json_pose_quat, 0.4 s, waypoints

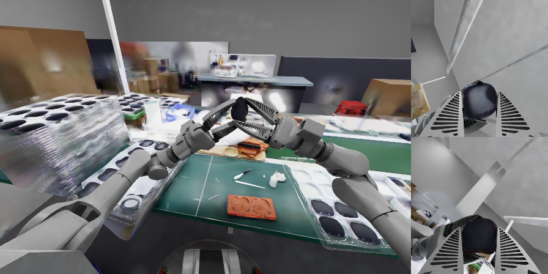R 247 -91 426, 32 88 36, 65 -48 59, 74. L 255 -75 421, 6 -81 59, -31 54 78, 74. Base. Camera -236 24 613, 87 0 -50, 0 -100 0
{"right": {"position": [0.247, -0.091, 0.426], "rotation": [0.218, -0.328, -0.463, -0.794], "gripper": 0.074}, "left": {"position": [0.255, -0.075, 0.421], "rotation": [0.877, 0.452, -0.043, 0.155], "gripper": 0.074}, "base": [0.000, 0.000, 0.000]}

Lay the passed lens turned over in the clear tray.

{"right": {"position": [0.245, -0.100, 0.427], "rotation": [0.214, -0.331, -0.461, -0.795], "gripper": 0.062}, "left": {"position": [0.257, -0.071, 0.419], "rotation": [0.878, 0.451, -0.045, 0.153], "gripper": 0.089}}
